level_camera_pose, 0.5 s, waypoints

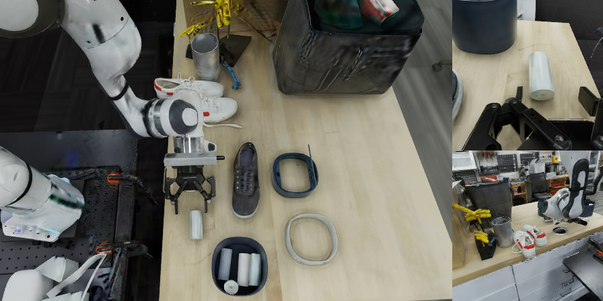R -108 826 223, 3 50 -87, -100 -5 -7, 79. Camera 845, -1 89 46, 100 1 0
R473706306503550413400495493079

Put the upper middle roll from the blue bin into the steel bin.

R475706306506547412400499493078
